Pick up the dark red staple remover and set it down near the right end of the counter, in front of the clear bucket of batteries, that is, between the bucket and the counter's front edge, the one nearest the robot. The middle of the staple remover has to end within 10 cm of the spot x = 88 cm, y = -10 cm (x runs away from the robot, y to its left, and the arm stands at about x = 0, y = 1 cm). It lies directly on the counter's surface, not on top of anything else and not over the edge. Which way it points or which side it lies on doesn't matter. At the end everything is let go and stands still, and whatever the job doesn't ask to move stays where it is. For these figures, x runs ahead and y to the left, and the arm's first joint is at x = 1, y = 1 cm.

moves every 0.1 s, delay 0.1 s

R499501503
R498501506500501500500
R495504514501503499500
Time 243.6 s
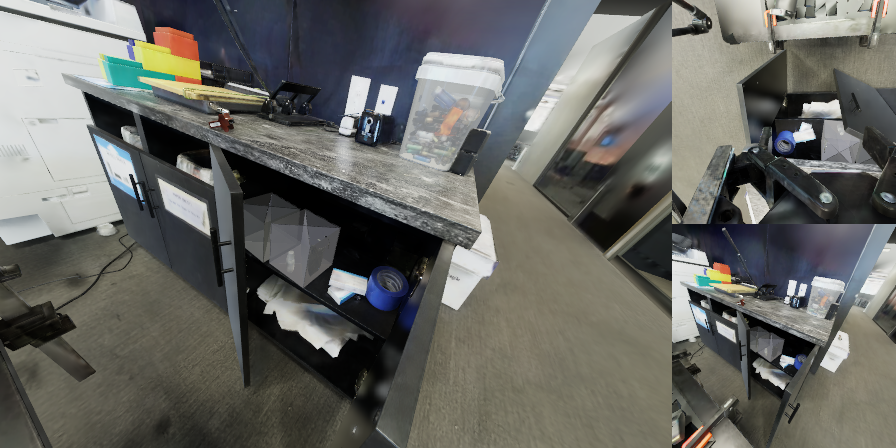C531 R460465277523597501418519554085e391383170

R492505523502505499500
R488507535503507499500
R486509545504509499500
R483512557505511499500
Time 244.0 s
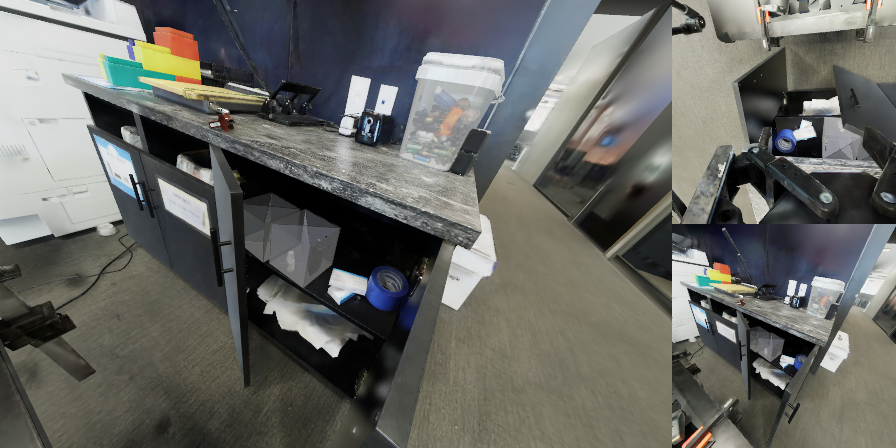C531 R457467282525597501420519557085e392382173

R481515566505513499500
R479519576506515499500
R479522583506517498500
R480524589506518497500
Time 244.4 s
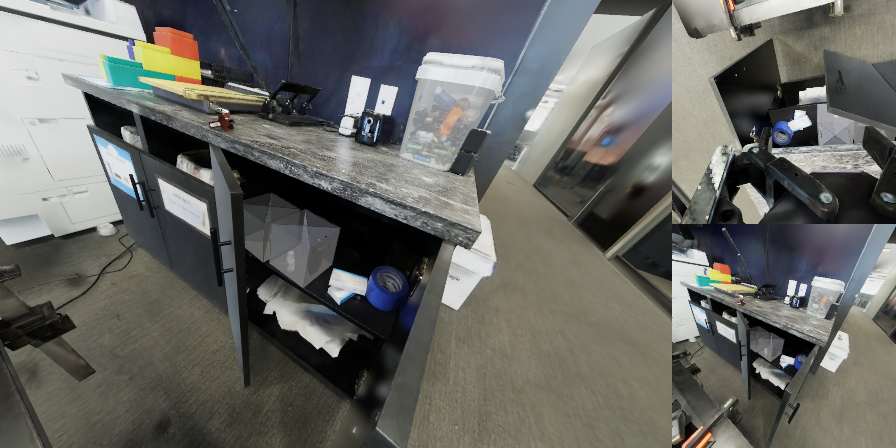C531 R449471299527596504428517568085e397379185

R481526592506518497500
R481527595507519498500
R481529597508519499500
R482531598508519499500
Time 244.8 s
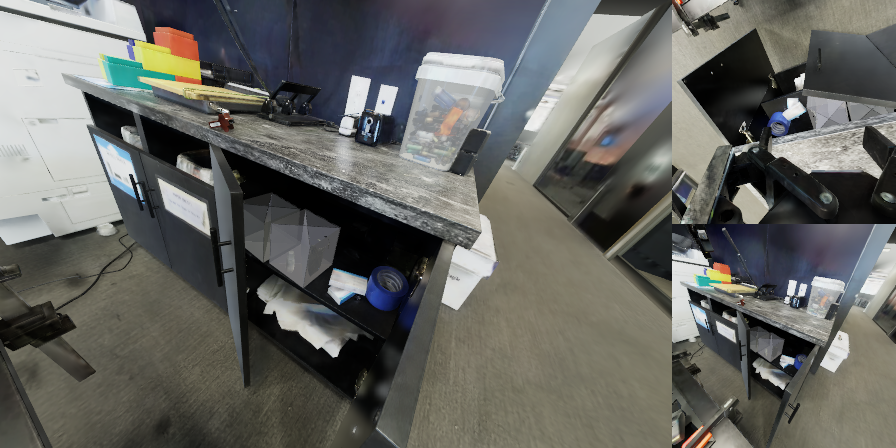C531 R441479322532595506442515580085e407379206

R482533597507520499500
R482536595506520499500
R481538594506520499500
R485541590505519498500
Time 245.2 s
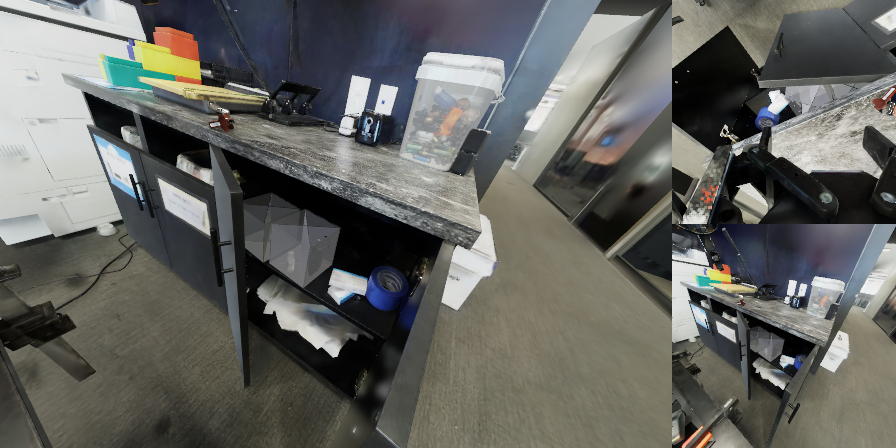C531 R434488348534594509456508590085e419387229

R489545587504519498500
R494545579503517497500
R497544573503515497500
R500540563503513497500
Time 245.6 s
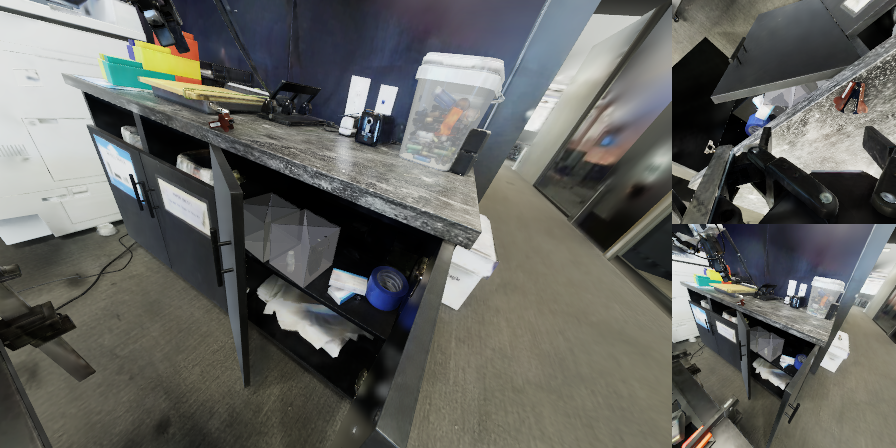C531 R429503373537593508473503596085e422406253

R502536555502511497500
R505529543502508497500
R506524535501506497500
R507516524501505497500
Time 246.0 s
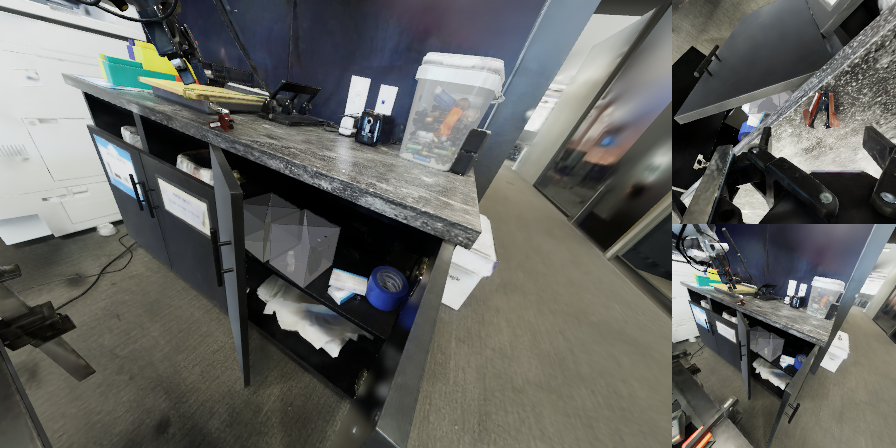C531 R428513385538592508479501598085e420420264

R507510517500504498500
R507503510500503498500
R506499506499502498500
R505496503499502497500
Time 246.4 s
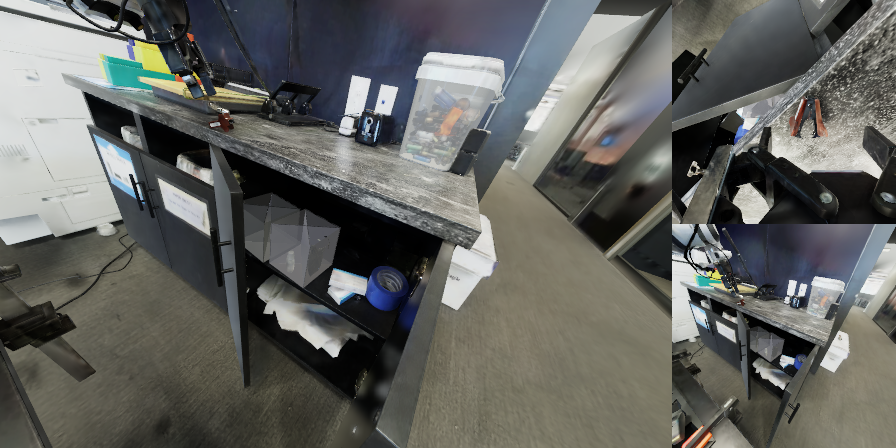C531 R429518390538592508482499598085e418428268

R504496501499501497500
R503496500499501497500
R504496499499501497500
R503497500
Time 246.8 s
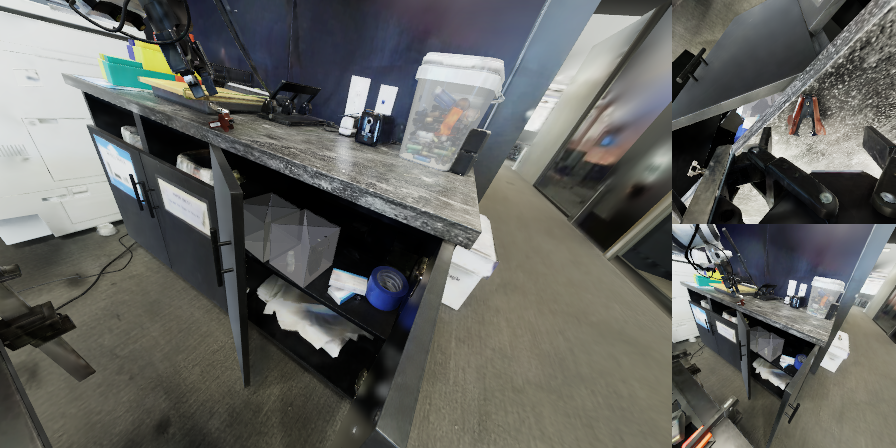C531 R429517390538592507482500598085e418429269

R502498500
hold
hold
hold
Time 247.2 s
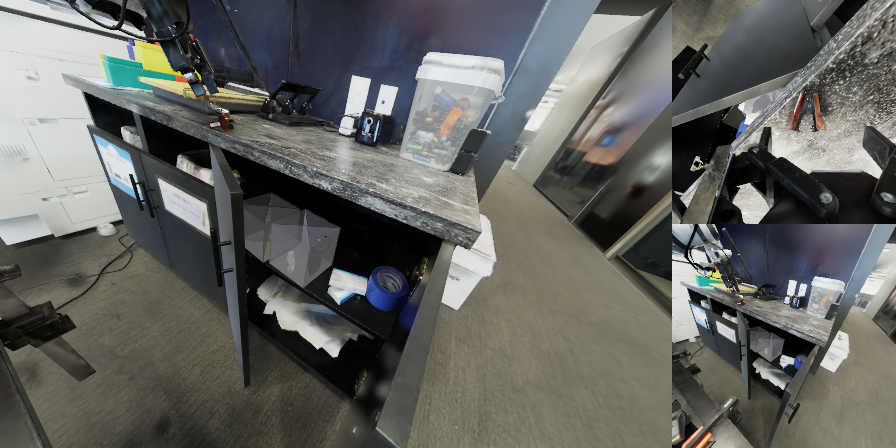C531 R430516390540591506483501599085e417430269

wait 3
R501501500
R502502500
R505506500500501500500
R508510500500502500500
R511514501500503501500
R512517502
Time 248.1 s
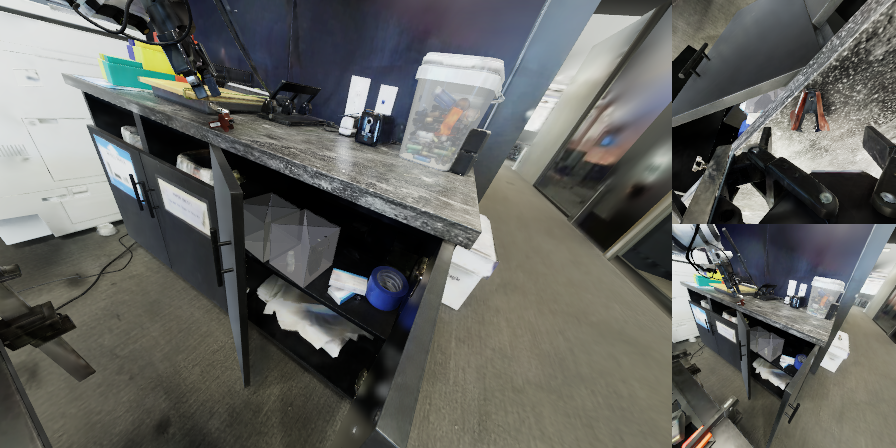C531 R431518390541591506484501599085e417431269

R512518503500503501500
R512519503500503501500
R511519503501503501500
R511519503501503502500
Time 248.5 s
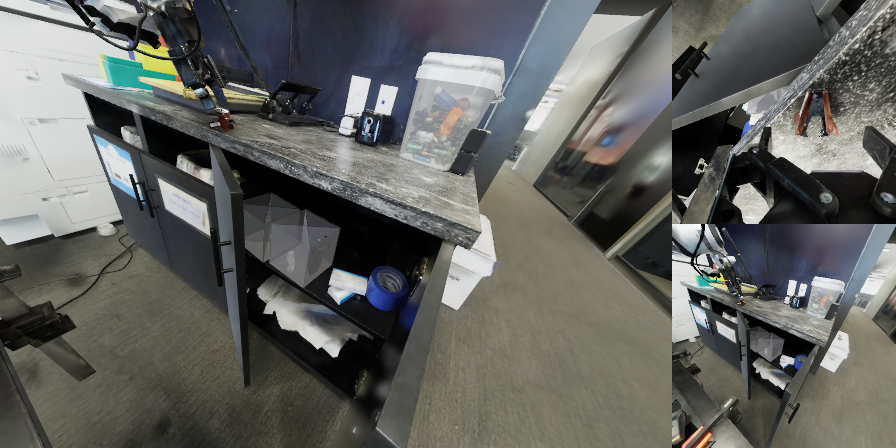C531 R435523390542591504487502599085e418434270

R508516504
R507513505
R504509505502500502460
R502506505502500502460
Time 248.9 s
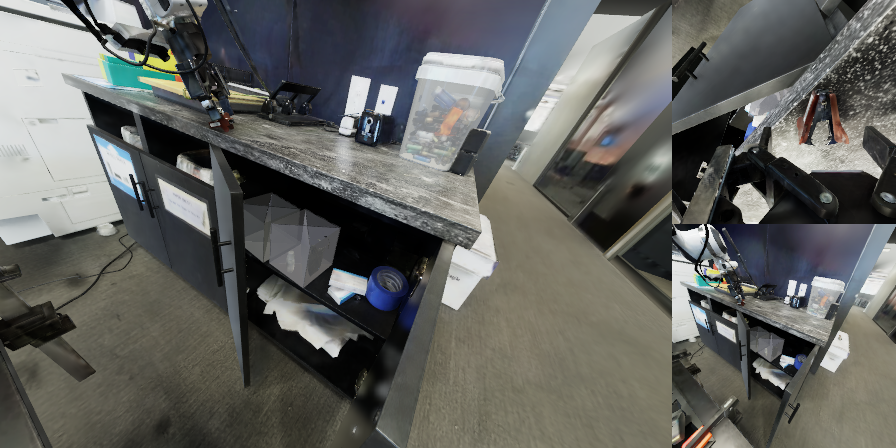C531 R438527389542591502490502599084e418438271

R500504505502499502460
R500502505502499502460
R499502505502499502460
R499501505502499502460
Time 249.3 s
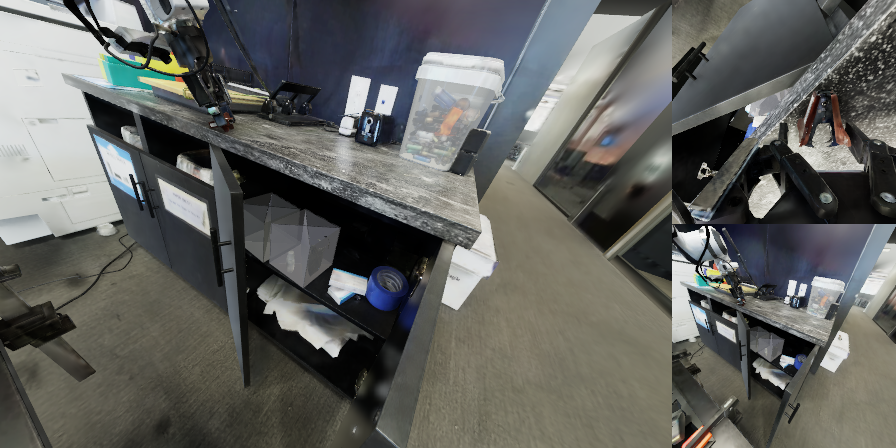C531 R438528390542591502490502599047e419438272

R499501504502499502460
R499502502501499502462
R499503500500500502470
R499503498499500501474
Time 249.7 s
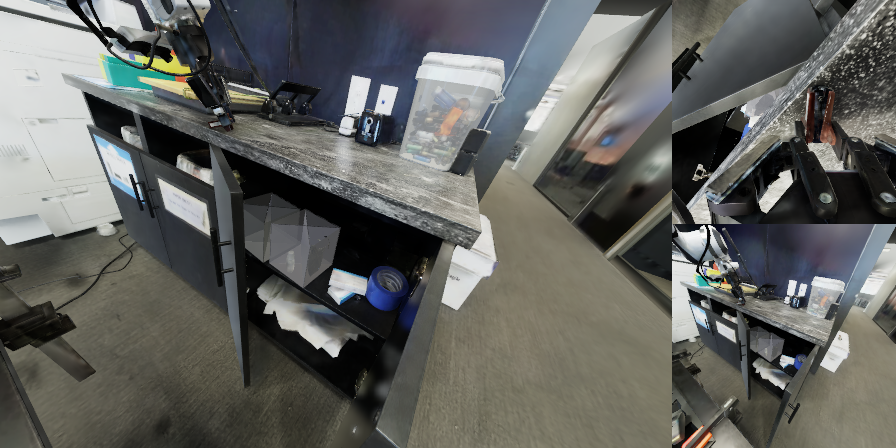C531 R438527391541591504490500599027e419439271

R499501498499500501474
R499498498499500501474
R503493498
R506489497
R513482497
R518476496
R521471496
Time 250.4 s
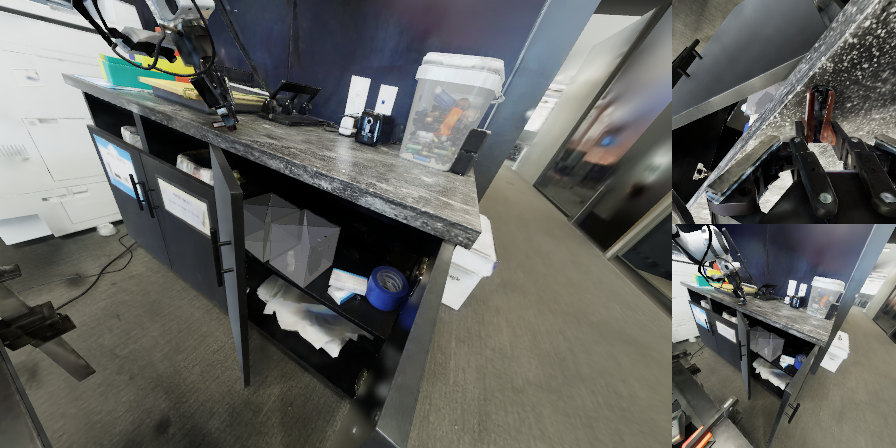C531 R441527391541591504490500600027e420438271

R522468494
R522468493
R521470492
R519474491
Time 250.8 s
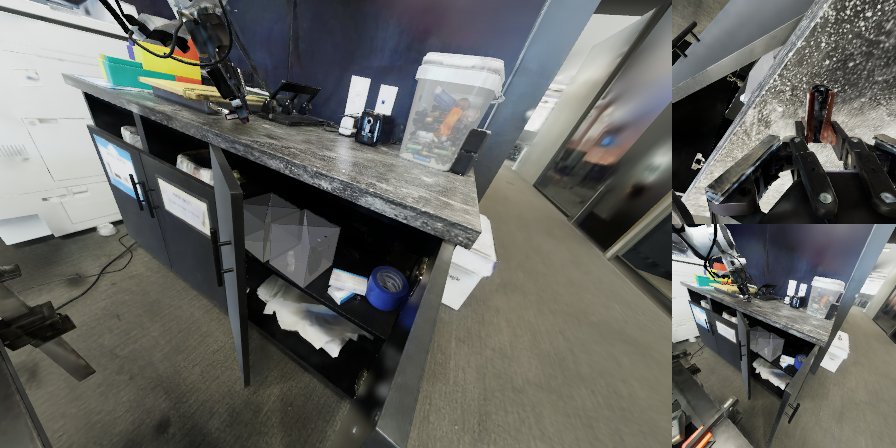C531 R449521392541591505490499600027e423436270

R517478491
R511483491
R507486491
R501489492
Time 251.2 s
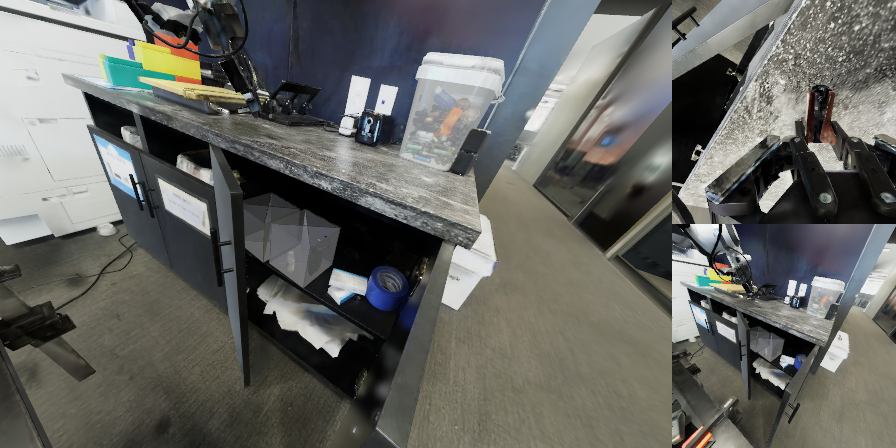C531 R456517391541591505490499600027e425434269

R498490492
R497490493
R497490493
R496490493
R497490493
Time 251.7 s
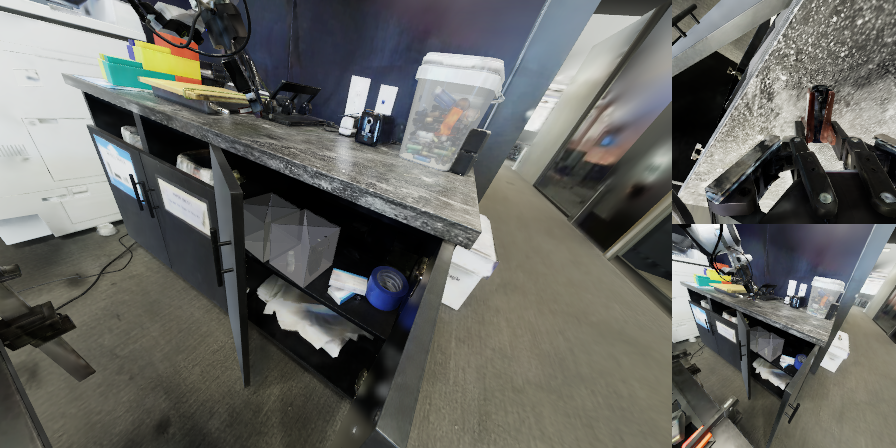C531 R456517391541591505490499599027e426434269

R497491493
R498493492
R499496493
R500499494
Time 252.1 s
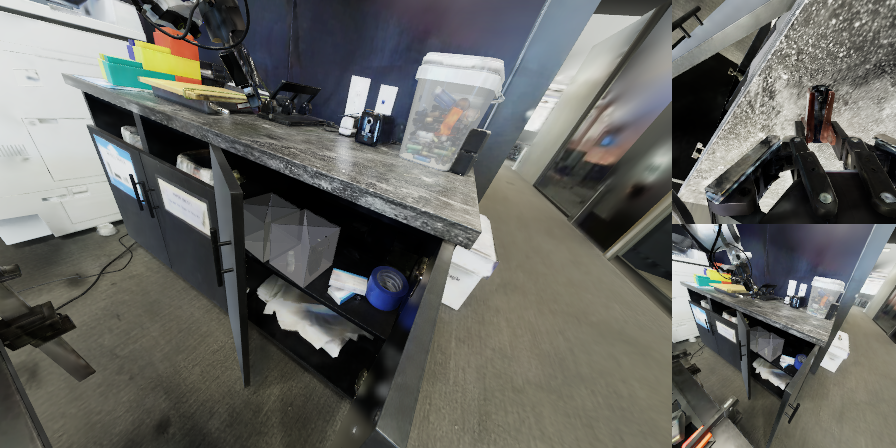C531 R455514390540591504489500599027e425432269

R501501497
R502502499
R502501500
hold
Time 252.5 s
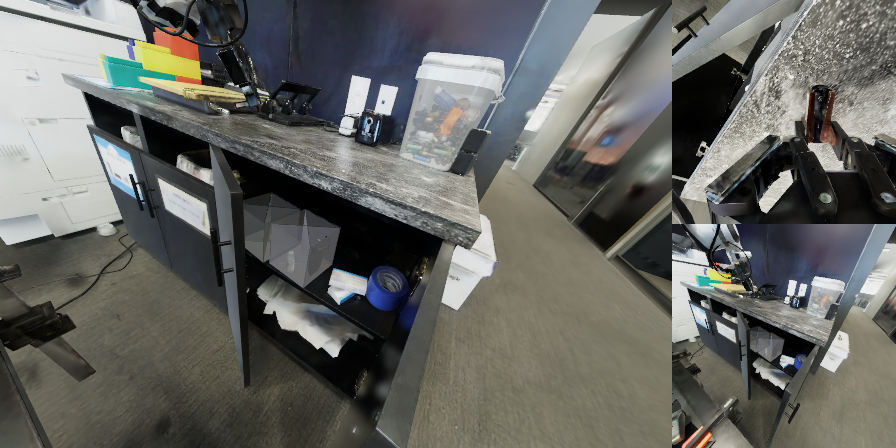C531 R455514389540591503489501599027e425431268

hold
R500500502
R500500502
R500500502
R500500502
R500500502
R500500502
R503500502
R505500501501499500490
R514499500501497500490
R521499499501495500490
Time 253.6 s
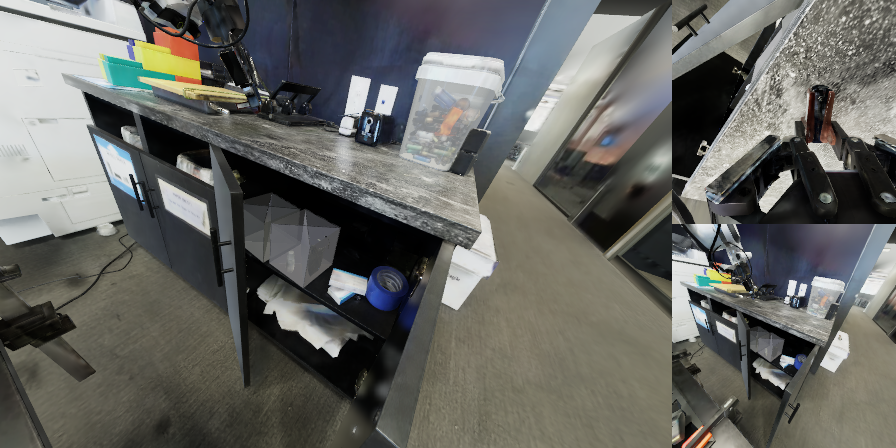C531 R456514389541591503490502599027e426431268

R533499496501493501490
R542500493501491501490
R552500489501488501490
R558500486501486500490
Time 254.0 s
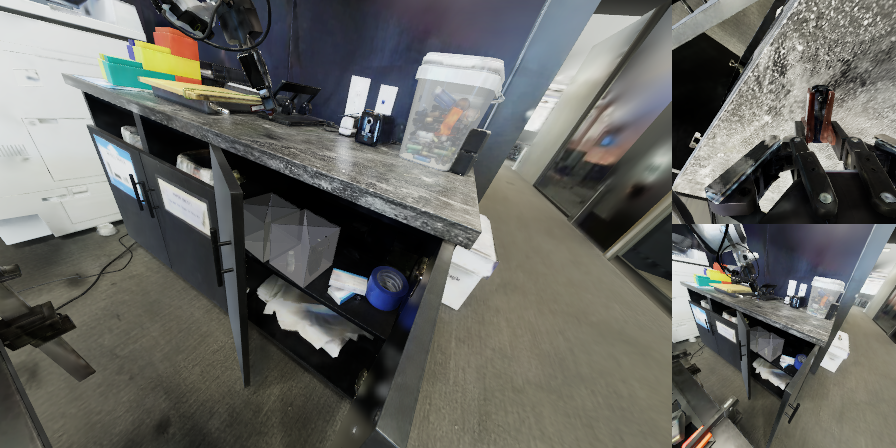C531 R466514388540591505485501599027e430430266

R566499482501484500490
R572499479500483500490
R575499475500482500490
R576500473500481500490
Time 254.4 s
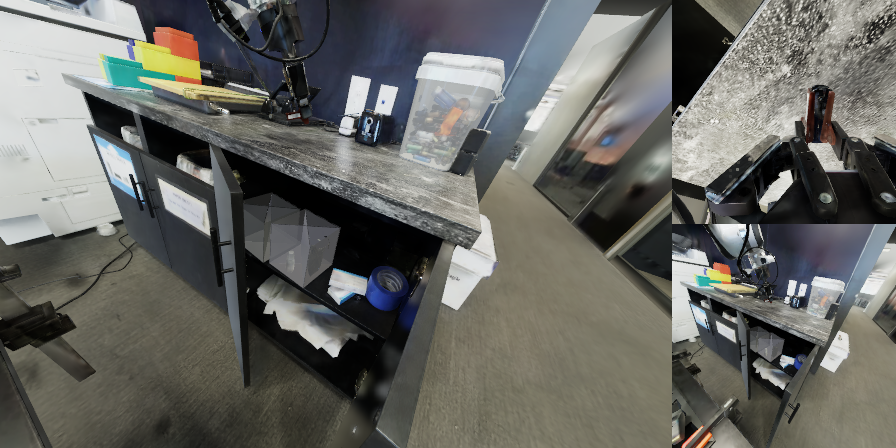C531 R489514383539591511471501596027e440426261

R573501472501481501490
R571502471501481501490
R568505470501482501490
R565507471501483501490
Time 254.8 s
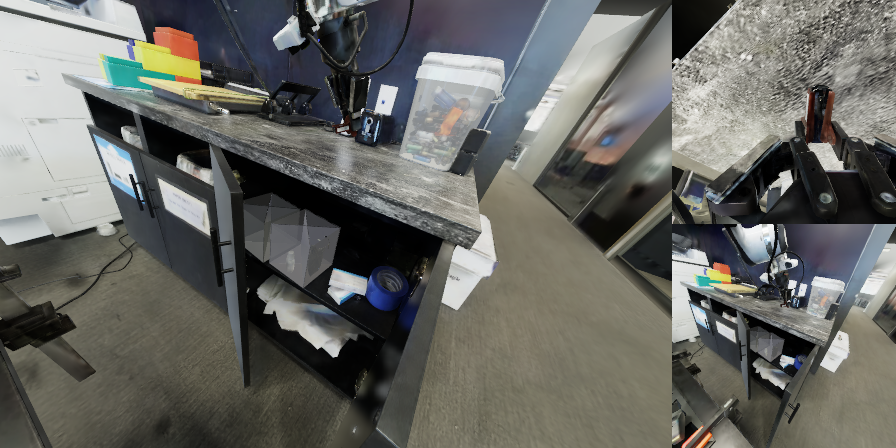C531 R515514374537591516456502590027e451425254

R558511473501485501490
R553515477502486502490
R544520484502488502490
R539524488502489502490
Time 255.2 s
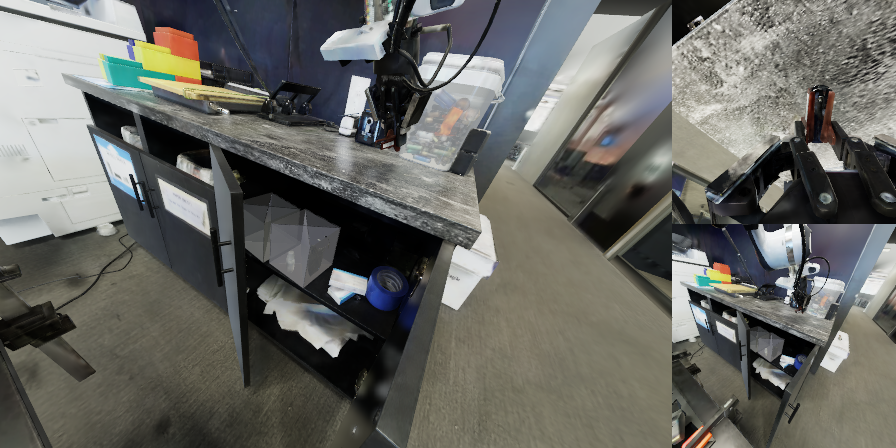C531 R536516362535592520445503584027e460426247

R531525495503492501490
R526525500503493501490
R518523505504495500490
R513522508504496500490
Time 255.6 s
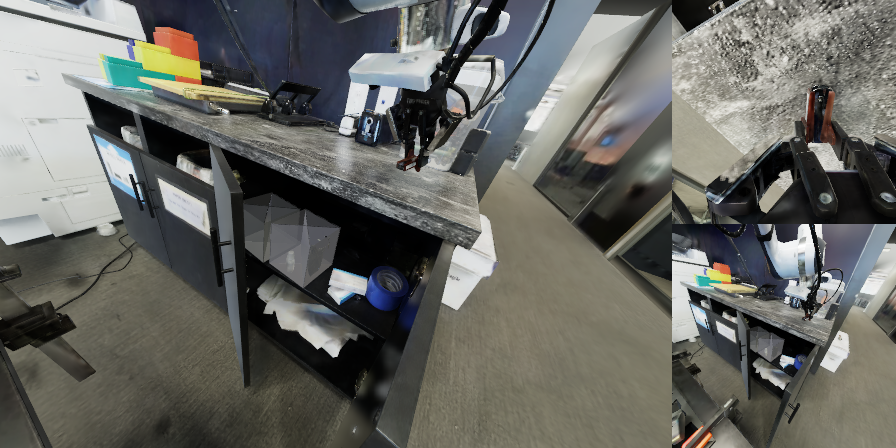C531 R546522356533592521440503580027e466430245

R508517510504497500490
R505513511503498500490
R504509511503498500490
R503507511503498500490
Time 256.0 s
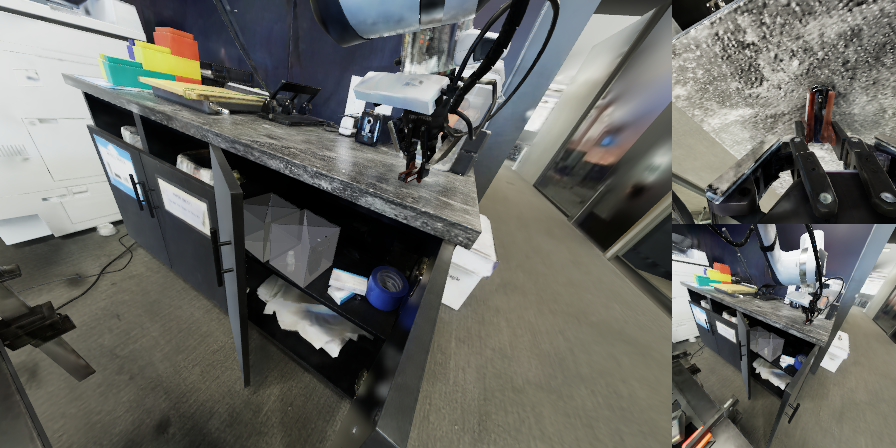C531 R548527355532592522439502579027e467433245

R502506511503498500490
R502506511503498500490
R502505511503498500490
R502504511503498500490
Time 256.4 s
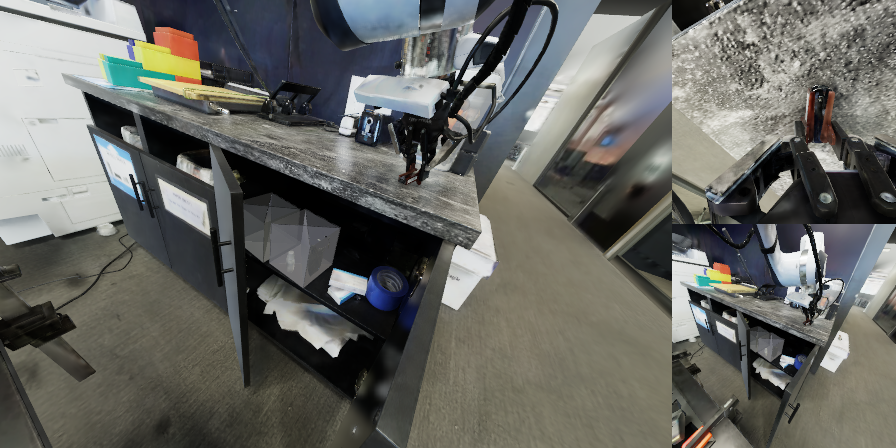C531 R548528355532592522439502580027e467434245

R501504511503498500490
R501504511503498500490
R501504509
R501504506
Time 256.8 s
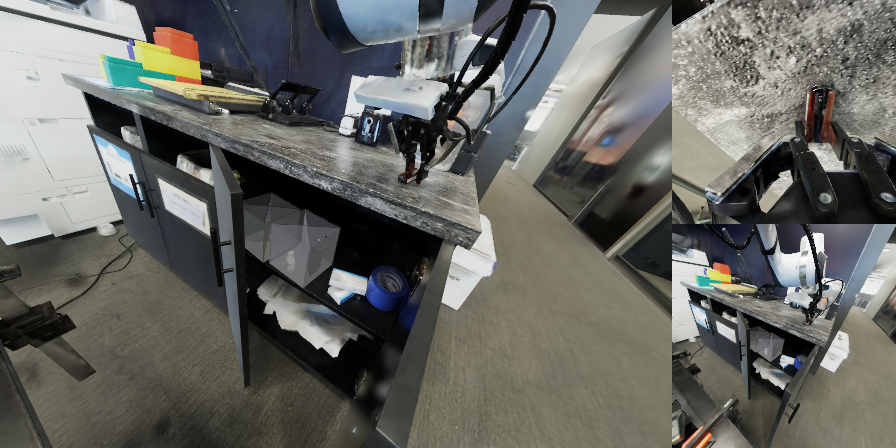C531 R548528357532592523439501579027e468435245

R501504503
R500504500
R499504499
R499504498
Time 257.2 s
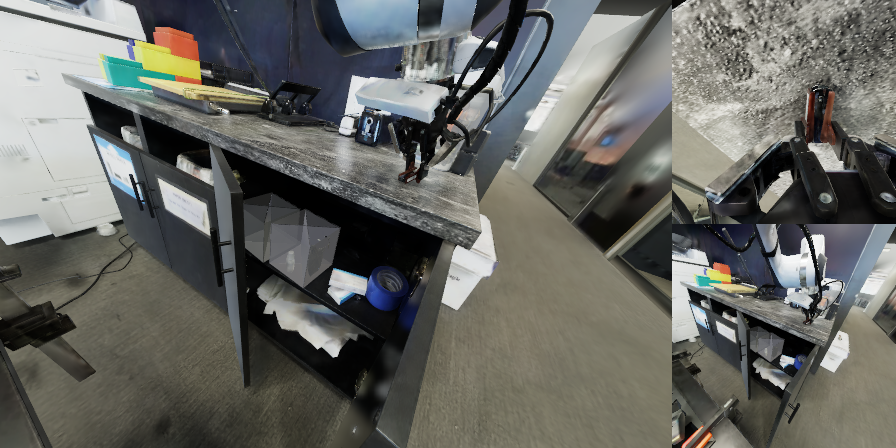C531 R549528359532591525438500578027e468436246

R498504498
R498504498
R498504498
R498504498
R498504498
R498504498
R498503498499500500540
R498503498499500500540
R498503498499500500540
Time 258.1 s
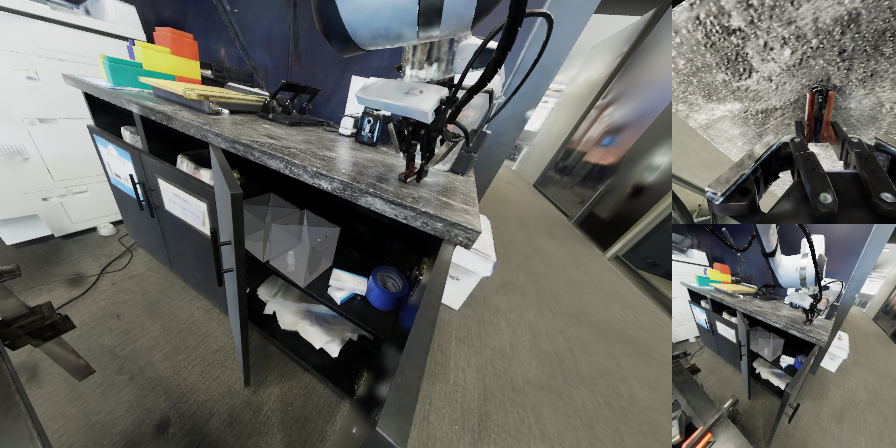C531 R549528359532591525438500578031e468437246

R499500498500500500540
R500491498500500499540
R500485498500500499534
R498476496500500499526
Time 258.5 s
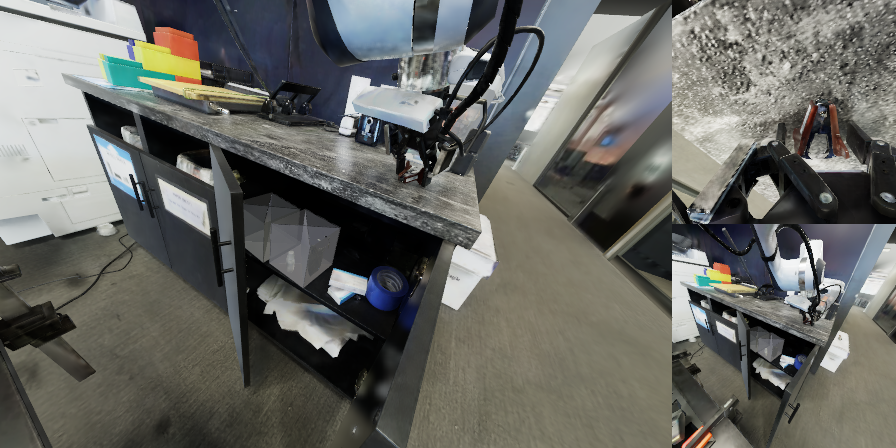C531 R548531358531592525438500578064e468437246

R495468494500500499518
R492462490500500499509
R489458487
R487457485
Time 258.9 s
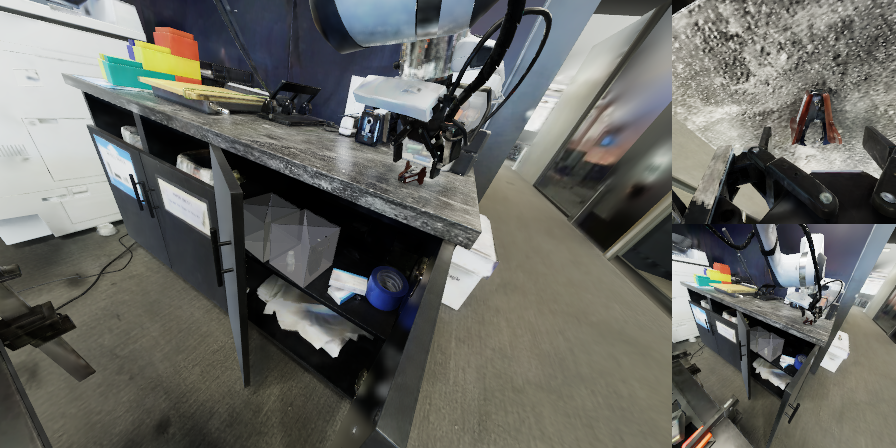C531 R547525358531591526437499578085e468433244

R486458483
R485459483
R485461482
R486467483
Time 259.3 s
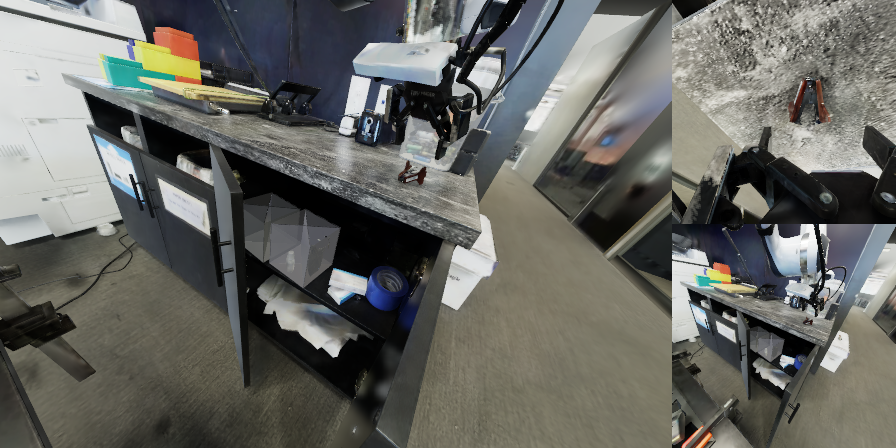C531 R545517357532591526436500577085e466426242

R488473484
R491480487499503500500
R493485489499503500500
R495488491499503500500
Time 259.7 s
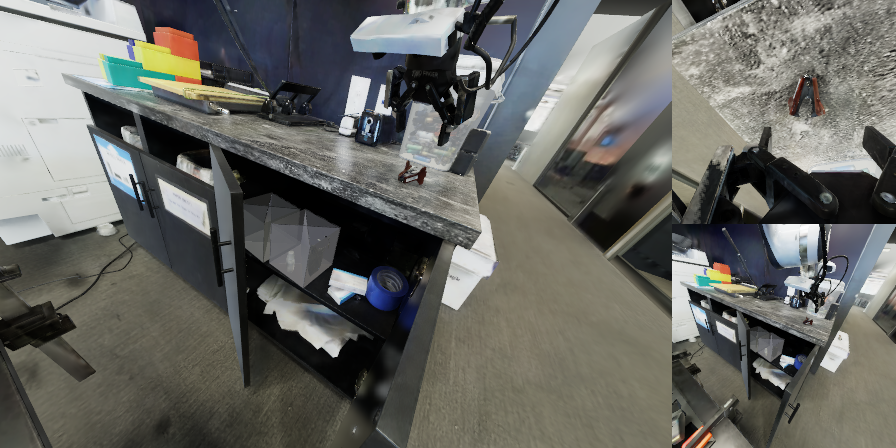C531 R543512355532591526436500577085e465421240

R496489491
R498488492
R498489493
R499491494
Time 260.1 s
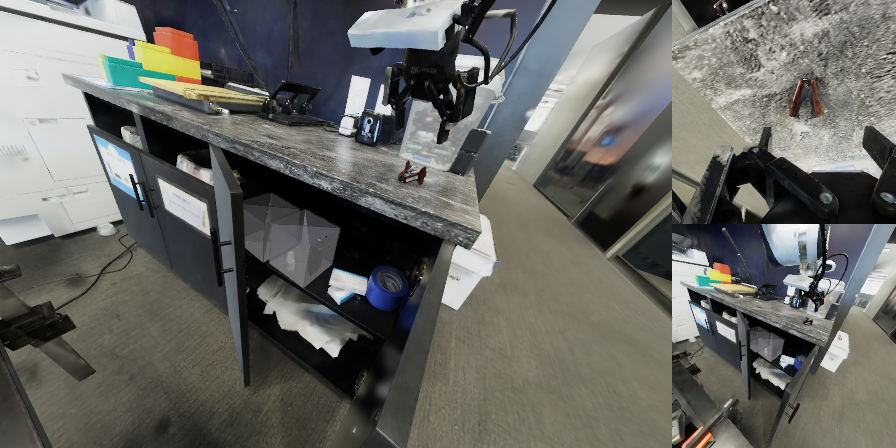C531 R542511354532591526437500578085e464419239

R499496495
R500500497
R500502499
R500503501
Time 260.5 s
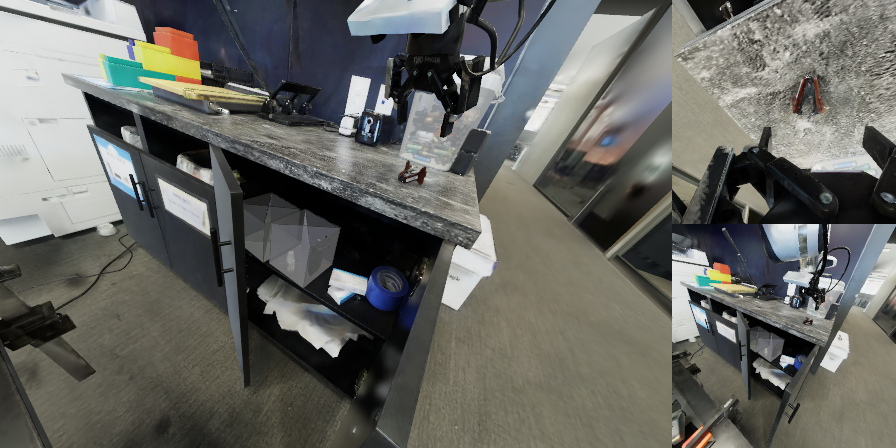C531 R542509352532591525438500579085e463417238

R500502502
R501501502
R501500503
R501500503
R501500503
R501500503
R501500503
R502500503
R502500502
R502501502
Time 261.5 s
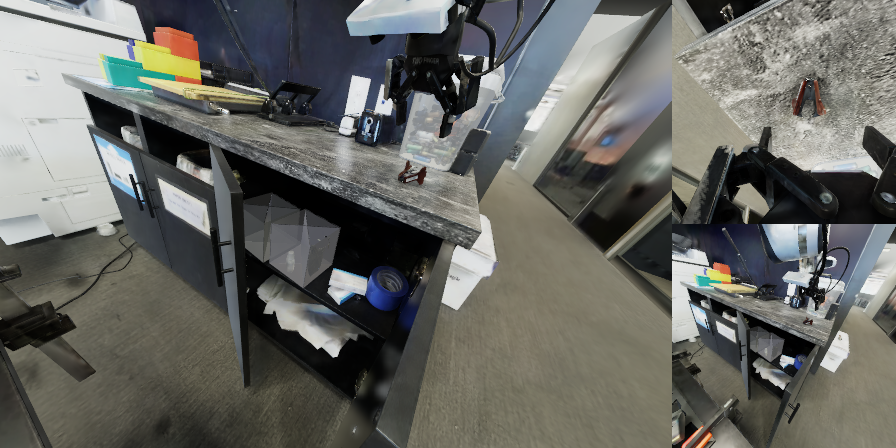C531 R541509352532591524438501579085e463417238

R502502501
R501502501
R501502501
R500501501
R500501501
